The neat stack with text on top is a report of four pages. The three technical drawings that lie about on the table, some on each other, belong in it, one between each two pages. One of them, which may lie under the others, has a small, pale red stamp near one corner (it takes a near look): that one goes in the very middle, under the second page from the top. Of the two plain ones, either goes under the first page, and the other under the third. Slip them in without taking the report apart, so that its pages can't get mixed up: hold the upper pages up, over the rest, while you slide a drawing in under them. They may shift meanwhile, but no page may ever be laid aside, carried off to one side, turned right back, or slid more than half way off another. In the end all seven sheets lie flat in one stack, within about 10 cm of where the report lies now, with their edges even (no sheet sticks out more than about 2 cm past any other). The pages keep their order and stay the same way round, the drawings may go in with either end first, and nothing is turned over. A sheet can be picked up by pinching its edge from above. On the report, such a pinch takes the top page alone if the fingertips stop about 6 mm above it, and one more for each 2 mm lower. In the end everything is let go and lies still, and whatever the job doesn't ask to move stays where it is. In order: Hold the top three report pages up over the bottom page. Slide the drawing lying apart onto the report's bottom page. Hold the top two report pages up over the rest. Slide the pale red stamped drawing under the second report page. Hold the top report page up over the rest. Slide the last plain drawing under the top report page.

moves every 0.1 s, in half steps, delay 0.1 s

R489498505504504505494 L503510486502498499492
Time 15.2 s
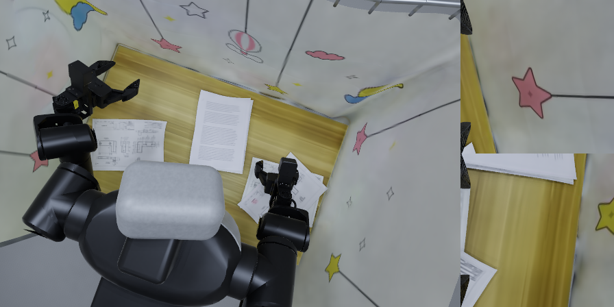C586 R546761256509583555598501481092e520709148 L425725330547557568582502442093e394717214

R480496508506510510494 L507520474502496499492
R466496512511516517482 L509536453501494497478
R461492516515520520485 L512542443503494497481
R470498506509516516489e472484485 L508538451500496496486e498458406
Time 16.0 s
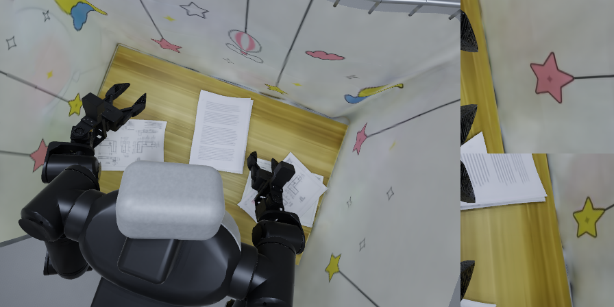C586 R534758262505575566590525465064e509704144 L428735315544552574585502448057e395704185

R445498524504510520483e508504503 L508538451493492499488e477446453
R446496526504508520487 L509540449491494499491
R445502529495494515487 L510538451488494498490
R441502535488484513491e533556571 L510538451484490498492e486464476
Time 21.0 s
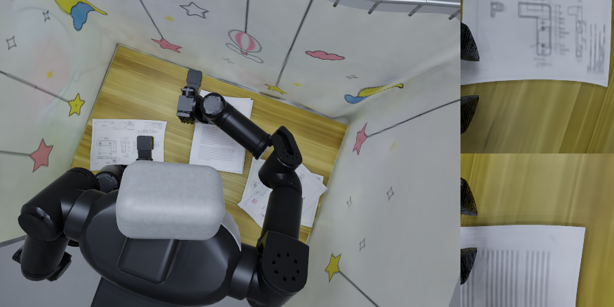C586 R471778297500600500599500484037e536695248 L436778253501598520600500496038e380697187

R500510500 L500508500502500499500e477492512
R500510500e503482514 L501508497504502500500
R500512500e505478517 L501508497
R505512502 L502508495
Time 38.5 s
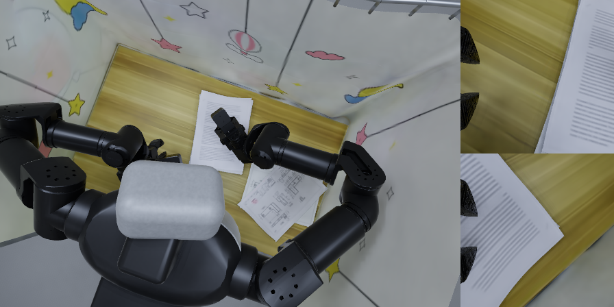C586 R498770294475585547581491558034e581673233 L441770270513592537515536408032e367685271

Re498560453
Re494562453
R504502498e490568448
R511506495e485572441
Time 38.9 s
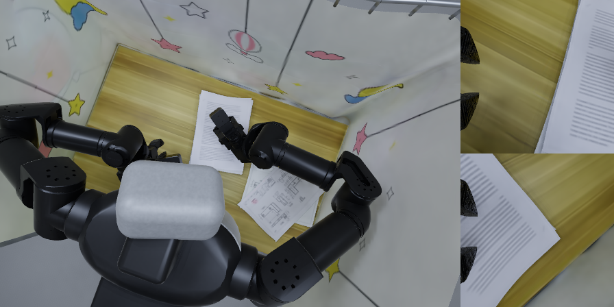C586 R496769295474584548581492558034e580682227 L441770270513592537515536408032e367685271

R514506497e478574440
R517504500e473574438
R517504500e464574439
R519506499e458574439
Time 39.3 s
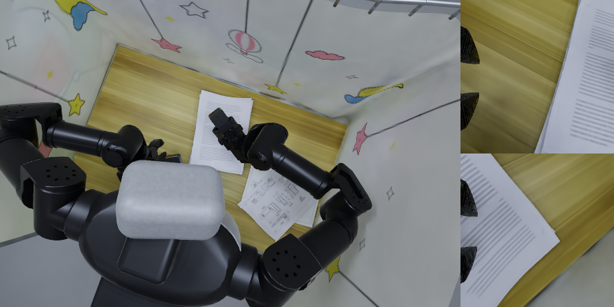C586 R496769294474584547581492559034e577693219 L441770270513592537515536408032e367685271

R519508499e451572438
R520506496499506498500e447570439
R523506497499506498500e444564441
R522510495497506497500e436562444
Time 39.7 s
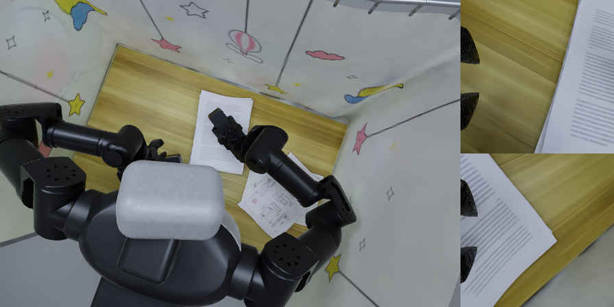C586 R495769295473583548580492559034e570703212 L441770270513592537515536408032e367685271

R522508495497506497500e431560448
R519506494497506499500e429554447
R524508495496508500500e422552447
R519506494496506500500e411552446
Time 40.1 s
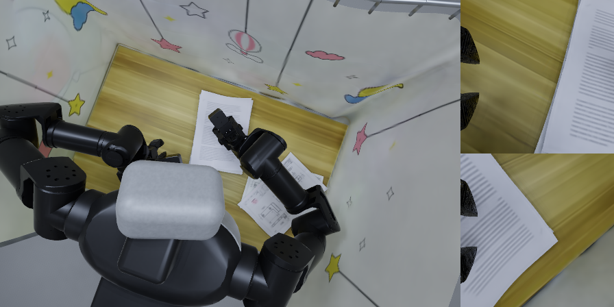C586 R496769295474583548580491559034e561710205 L441770270513592537515536408032e367685271

R516504496497506499500e399554442
R513502495e411546450
R517502493496506500500e419540455
R519500492496508500500e430534460
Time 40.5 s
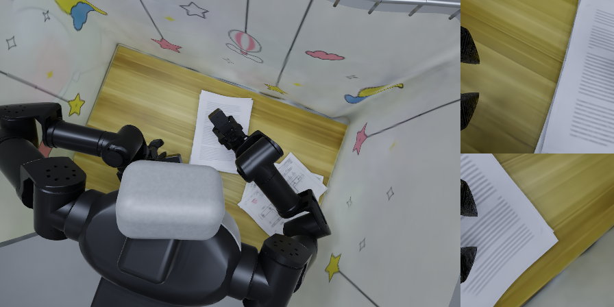C586 R496770295473583549580491560034e556714202 L441770270513592537515536408032e367685271

R520500492496508500500e438528465
R522500491496508500500
R522500491496510500500
R516498496497506499500e466514481
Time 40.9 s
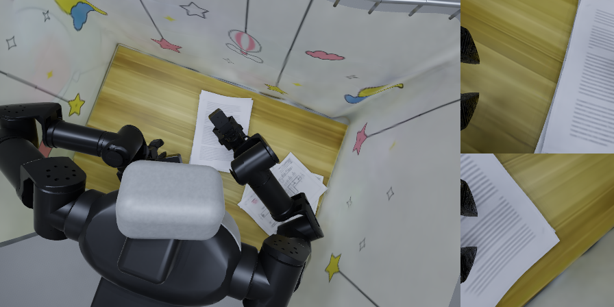C586 R496770295474584548580491559034e552716200 L441770270513592537515536408032e367685271

R514500497e467514483
R510500494496504502500
R511502491496506502500
R515500494497506499500
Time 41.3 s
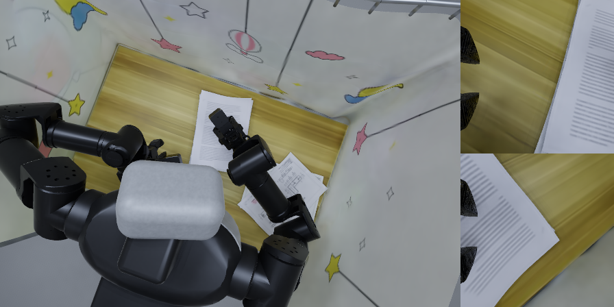C586 R496770295474584548580491559034e550717199 L441770270513592537515536408032e367685271

R511500495
R509498501
R507500501
R505500502
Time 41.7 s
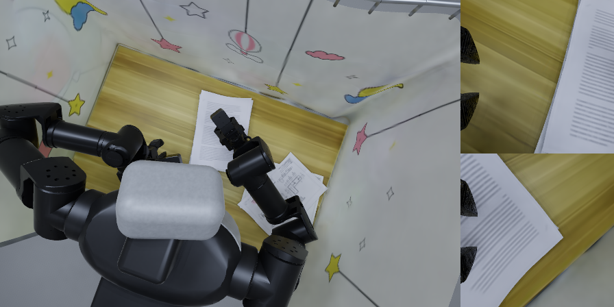C586 R498770294475584548581492558034e548718198 L441770270513592537515536408032e367685271

hold
hold
hold
hold
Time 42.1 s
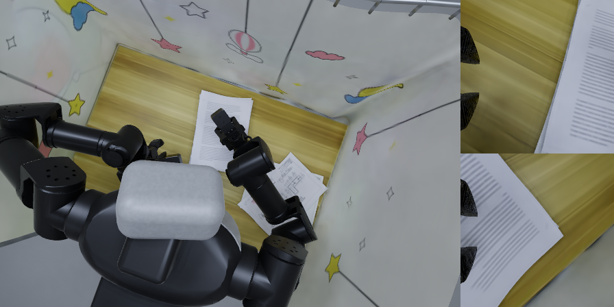C586 R498770294475584548582491557034e548718196 L441770270513592537515536408032e367685272

hold
R511498478499504507500 L509500505495496498500
R522496459498506516500 L517498510491492495500
R531496442496510521500 L524496523490490496500
R536496436496512521500 L527498524487488494500
R536494434496510523500 L533498528488488492500
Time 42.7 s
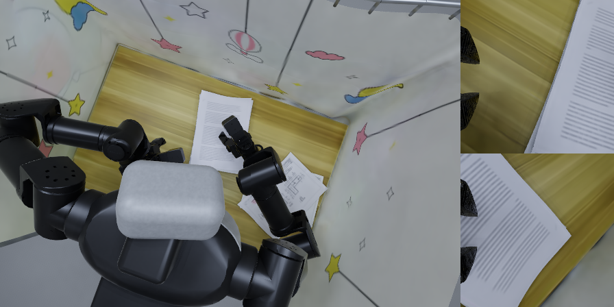C586 R502769286468582548585502553034e550717185 L444770271513594531521528406032e367684273

R527498455497506514500 L520498518494492496500
R528500456496508512500 L520496518492492497500
R526492446498508520500 L526498515487492494500
R539498432496512521500 L531496528488488492500
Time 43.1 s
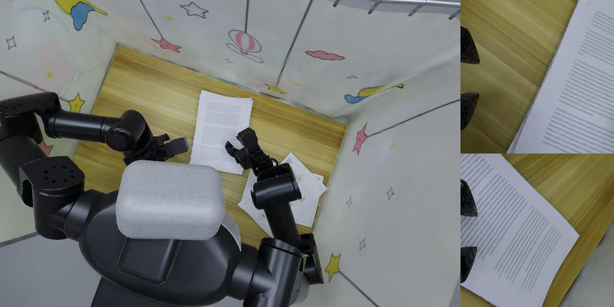C586 R507768276460578548586514549034e551714170 L448770273514596524528519406032e369684275

R529500456496508512500 L520498518492492497500
R525500455496506512500 L520498518492492497500
R528492447499508520500 L526498515487492494500
R539498430498510520500 L529496523487490494500
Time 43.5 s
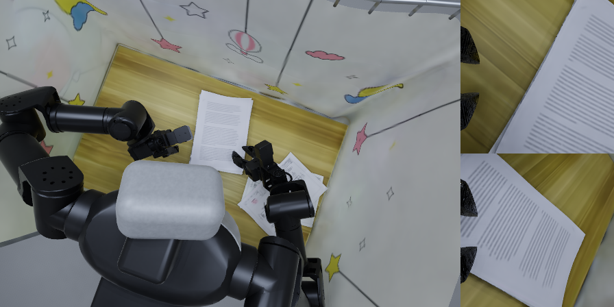C586 R512766266453573549586526544034e551708156 L453770276516597517534510407032e371683277

R529502449496508512500 L521496520494492496500
R529504449497504508500 L522498517491492495500
R527496444503502512500 L525500514487490494500
R535502427501504513500 L529498525487488494500
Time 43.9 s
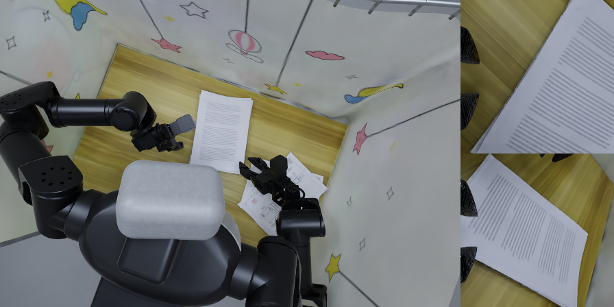C586 R518765256447568551584534541034e548700144 L457770279518598510540502408032e372683279

R526506446499504507500 L524498516491492495500
R524504447503500503500 L524498516494490496500
R523498441510496503500 L529498514490488496500
R531508423507496501500 L534498521488488496500
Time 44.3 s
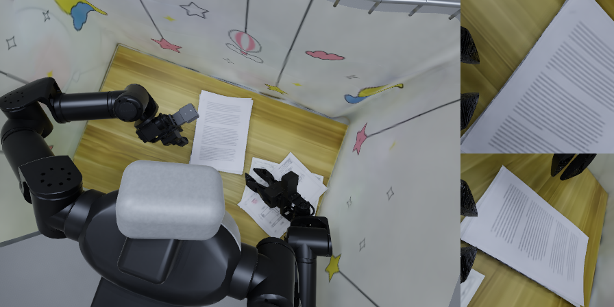C586 R523764245444563554583537543034e546691134 L461770282521598504547493412032e375683281

R521506446 L524498516492492497500
R519508445508492493500 L532500515490488497500
R518500439520486485500 L544502517486482497500
R516510439513490488500 L541500520490484497500
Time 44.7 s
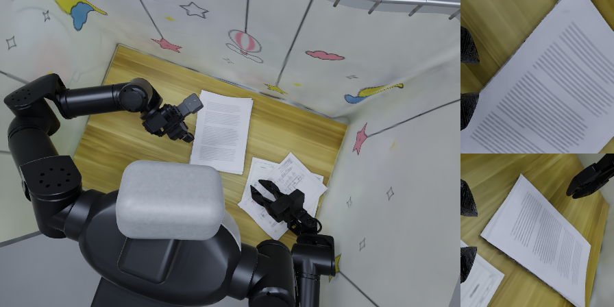C586 R527764234443560556581530550034e543681127 L467770284523597497554485417032e379685283

R512512443512488487500 L544502519491482499500e534524504
R511506448520482479500 L557504518488476498500e545530505
R514512434517482474500 L571508514489472500500
R517514430515482472500 L568510513491472504500
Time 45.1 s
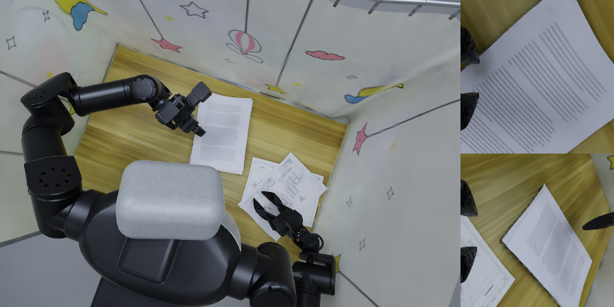C586 R529765223444560557577512562034e540674122 L477770288524597494567479428032e387690284

R520516427506486472500 L569512504491474506500
R522520426499488470500 L562512505494476507500
R513512447498492479500 L546508501498484505500
R516514448490496480500 L548508500499482507500
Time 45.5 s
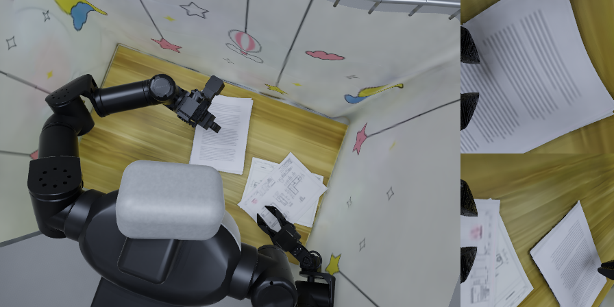C586 R533768209451568554571495570034e536667119 L489772290521597494579479443032e398695285

R521520440481498475500 L556512499500478511500
R515512457486498482500 L546508492499486507500
R512510465483502485500 L546510490499486507500
R519518456474504478500 L553516498501476513500
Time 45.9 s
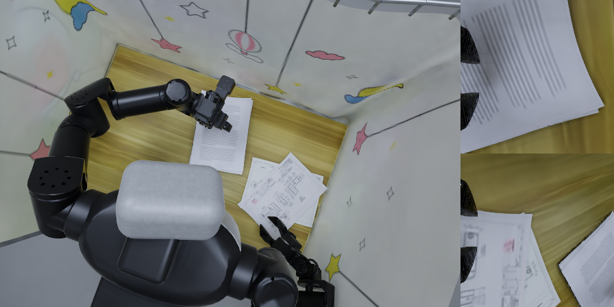C586 R537772199461580545569493572034e532660117 L498774291516599496587484454032e408698284

R516516450471504477500 L570516491501474513500e582504501
R511514459474504483500e492472497 L565514491500478511500e580494504
R503508475483504490500e507480497 L539508499501488508500
R500506483488502492500 L532506498501490508500
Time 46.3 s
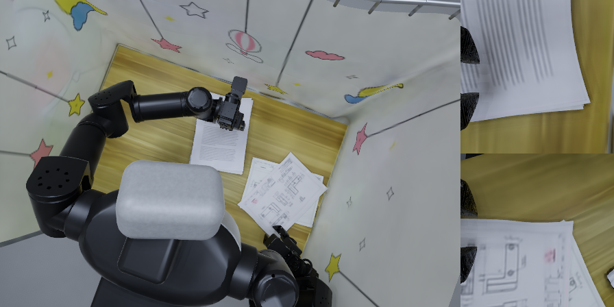C586 R541776189475592529571496571034e528655116 L510777290509600499595491470032e421699284

R502508478485502491500 L532508498501488508500
R501508480486502493500 L536506494500490506500e547480509
R499506487491502493500 L527506498500490506500e539474517
R500506489493502494500e513496499 L517502506502494506500
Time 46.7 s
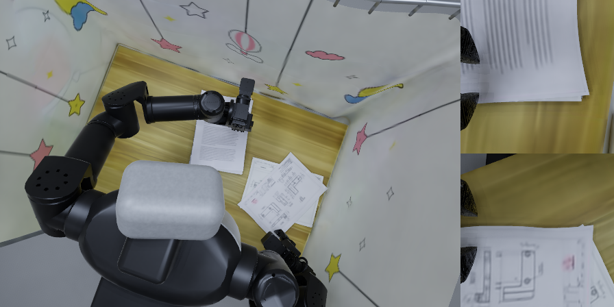C586 R543778184483596520572498570034e528654116 L515778290504600499598496478032e430698284

R498504494494502496500e518496501 L515502500502496504500
R495504493495500498500 L514502498501496502500
R494502496496500500500 L513502499501496502500e520478513
R498502494495500498500 L511502500e522472517
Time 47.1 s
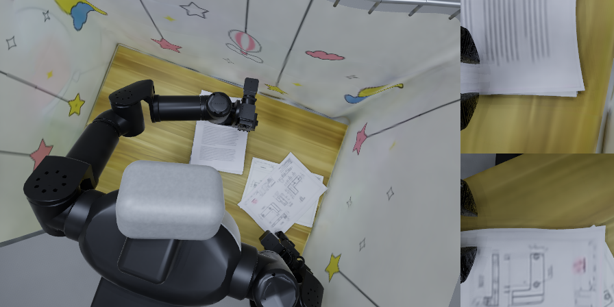C586 R544779182486598516573499569034e529654116 L518779290502600499598498482032e434696285

R499502498497500497500 L509502507504498505500
R497504499497500499500 L512502502
R497502499 L509500496
Le507486508
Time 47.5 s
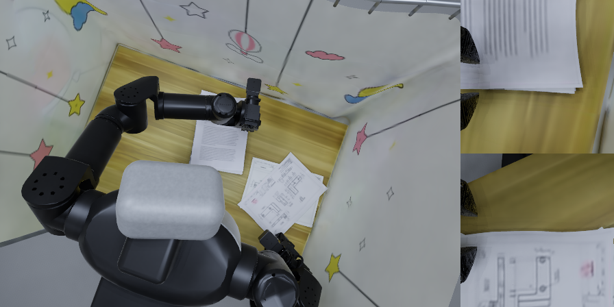C586 R544779181488598513573500568034e529654116 L520779290500600500599500484032e438693286

R497500503 Le506486509
R497500503 L500498504
R497500503
hold
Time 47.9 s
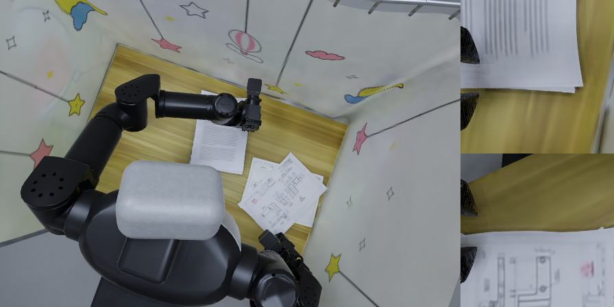C586 R544779181488598513573500568034e529654116 L520779290500600500599500484032e438691287

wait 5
R502504499 L502504499
R504508498 L504506498
R506510498 L506506498
R504508498 L506504498e511486506
R504508498 L504506498e512482508
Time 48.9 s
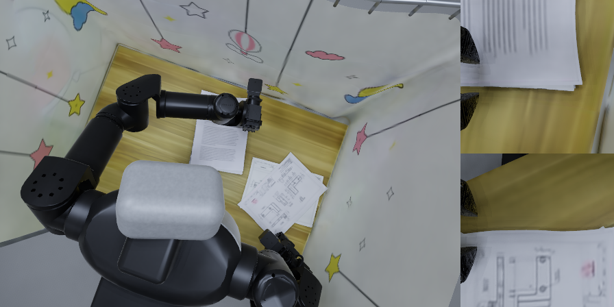C586 R544781181488598513573500569034e530656116 L521780290500600500599500484032e439691287

R504510498 L502506506
R506510500 L503508501
R504506500 L504504498
L504506498
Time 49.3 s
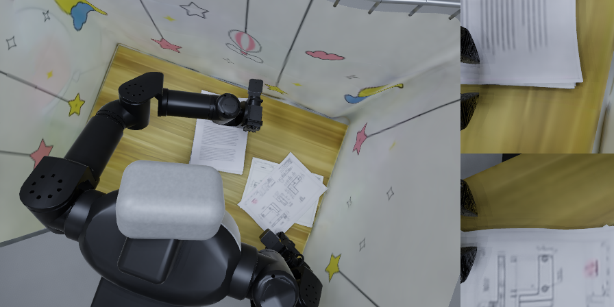C586 R545782181488598513573500569034e530657116 L522781290500600500599500484032e441689288

L502508499
L499510498e508490503
L499510498e509488505
L499508503
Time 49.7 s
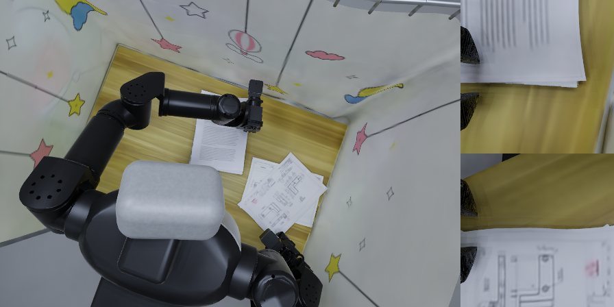C586 R545782181488598513573500569034e531657116 L522783290500600500599500484032e442689288

L501508502
L500510500
L500500500
L500500500
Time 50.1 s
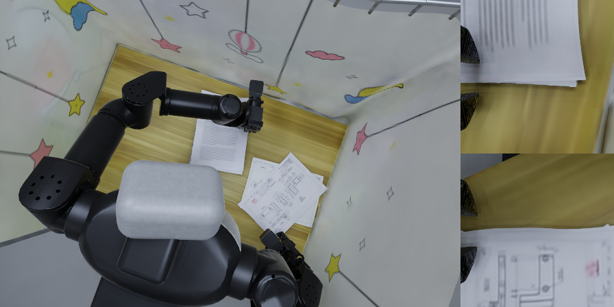C586 R545782181488598513573500569034e531657116 L522783290500600500599500484033e442688288

hold
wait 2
R502504499 L498498501
R502508499 L496494502
R501508497 L496494502
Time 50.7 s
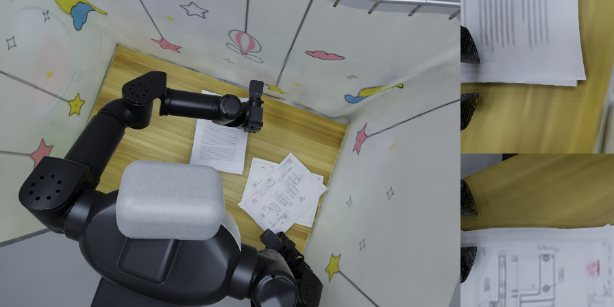C586 R546783181488598513573500569034e531657116 L522783290500600500599500484033e442688288

R497506499 L497496503500498500479
R497504499 L499498503500498500479
R498504501 L500498500500500500483
R498506501 L500498500499500498493
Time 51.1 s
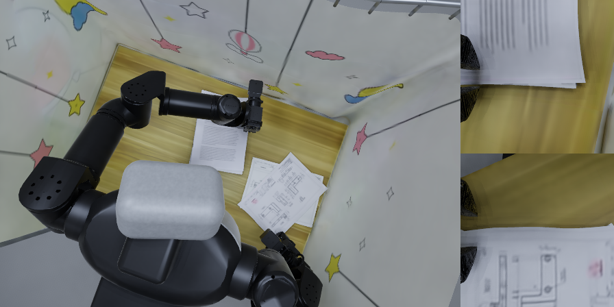C586 R546784181488598513573500569034e531658116 L522783290500600500599500484017e442688288

R498506501 L500496500
R499506498 L500492500e501488508
R499504498 L502494499e505486507
R499504498 L500496504
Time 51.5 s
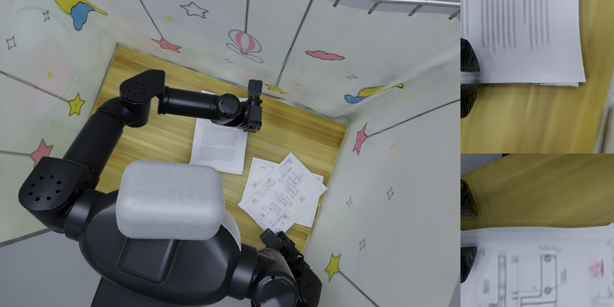C586 R546785181488598513573500569034e531659116 L522782290500600500599499485012e441687289

R500506500 L498500501
R500506500
R500500500
hold
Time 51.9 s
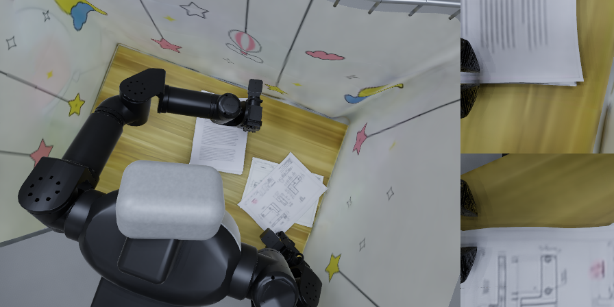C586 R546785181488598513573500569034e531659117 L522782290500600500599500485012e441686290

hold
R499496498
R499494498
R501496497
L500500500500500500489
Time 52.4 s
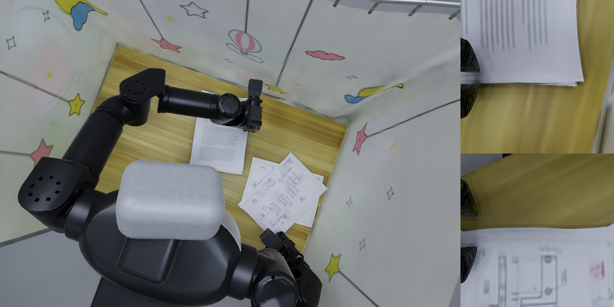C586 R546785181488598513573500569034e531659116 L522782290500600500599500484012e441686290

L500500500500500500489
L500500500500500500492
L500500500500500500492
L500500500500500500492
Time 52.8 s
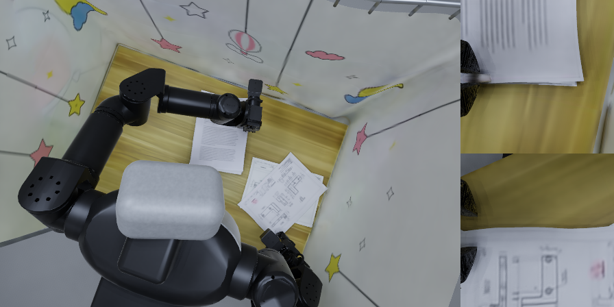C586 R546785180488598513573500569034e531659116 L522782290500600500599500484009e441686290

L502484499
L502470499
L503436501
L501412502
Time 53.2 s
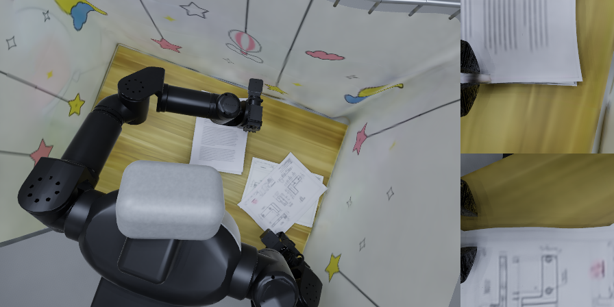C586 R546785180488598513573500569034e531659116 L521778289500600500599500484009e440684291

L493398505
L483400507
L468404511e458448534
L459406510e453442534
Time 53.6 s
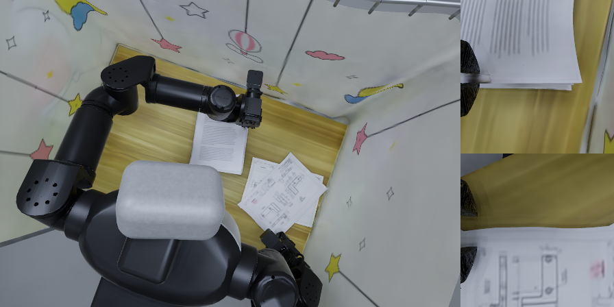C586 R546785180488598513573500569034e531659116 L518759290500600499599500485009e434678296

L452420515
L453434511
L464452506
L474466506e476460514
